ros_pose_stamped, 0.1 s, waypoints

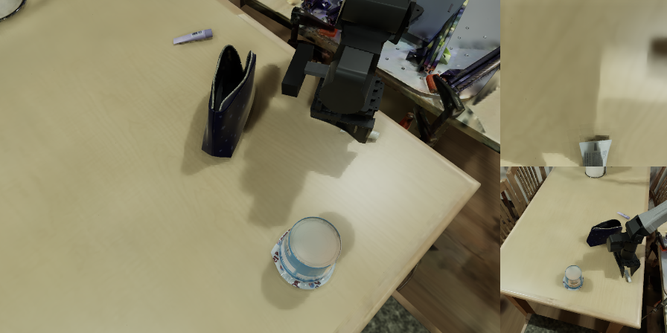R 295 210 34, -2 9 -100, -88 -47 -2, 42. Camera 656 320 542, -28 -34 -90, -75 66 -2
pose: {position: {x: 0.2945, y: 0.2101, z: 0.0337}, orientation: {x: -0.856, y: 0.516, z: 0.032, w: 0.032}}
gripper: {position: 0.0417}

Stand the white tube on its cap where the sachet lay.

pose: {position: {x: 0.2865, y: 0.2099, z: 0.0178}, orientation: {x: -0.858, y: 0.513, z: 0.037, w: 0.018}}
gripper: {position: 0.0421}
